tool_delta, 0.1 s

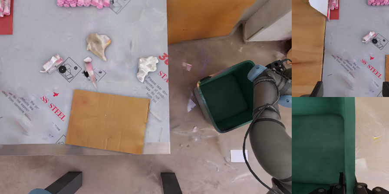R 599 1109 139, -10 99 -4, 92 11 38, 11. L -582 444 -72, -1 88 47, 100 0 2, 88. Camera 1320, -3 100 7, 100 3 0

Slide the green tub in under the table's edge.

R514488497506500502489
